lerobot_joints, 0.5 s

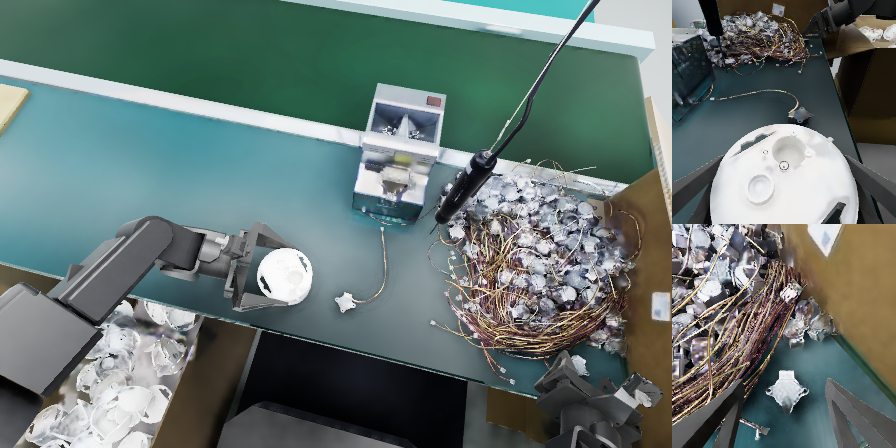R joints 5 5 -8 -93 -5 -15 31, 413 -344 36, 78 -33 -53, -39 -92 0, 63. L joints 36 -29 -41 50 -6 -68 36, 450 144 56, 8 -95 -31, -100 -9 1, 90. Camera 319 25 619, 39 10 -92, 23 -97 0
{"right_j1.pos": 4.7, "right_j2.pos": 4.6, "right_j3.pos": -8.5, "right_j4.pos": -93.3, "right_j5.pos": -5.0, "right_j6.pos": -14.8, "right_j7.pos": 31.4, "right_grip.pos": 63, "left_j1.pos": 36.2, "left_j2.pos": -28.6, "left_j3.pos": -41.3, "left_j4.pos": 50.1, "left_j5.pos": -6.2, "left_j6.pos": -67.8, "left_j7.pos": 36.2, "left_grip.pos": 90}

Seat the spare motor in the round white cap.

{"right_j1.pos": 3.8, "right_j2.pos": 5.0, "right_j3.pos": -8.8, "right_j4.pos": -90.2, "right_j5.pos": -5.9, "right_j6.pos": -14.2, "right_j7.pos": 29.3, "right_grip.pos": 64, "left_j1.pos": 36.2, "left_j2.pos": -28.6, "left_j3.pos": -41.3, "left_j4.pos": 50.1, "left_j5.pos": -6.2, "left_j6.pos": -67.8, "left_j7.pos": 36.2, "left_grip.pos": 82}
